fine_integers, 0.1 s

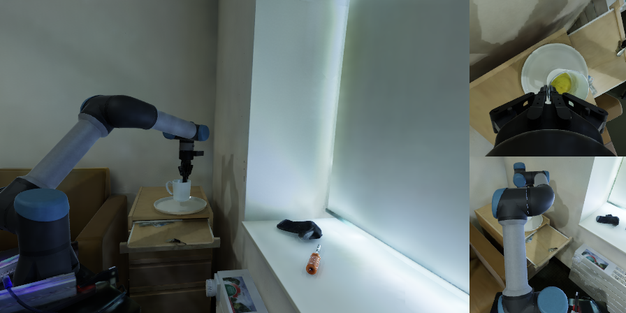R 744 257 169, -8 -3 -100, -94 -34 9, 6. Camera -284 -845 508, 79 60 -14, 61 -79 2
74398,25726,16880,25156,-17584,-770,646

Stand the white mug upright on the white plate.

74893,26626,13857,25171,-17591,-783,0
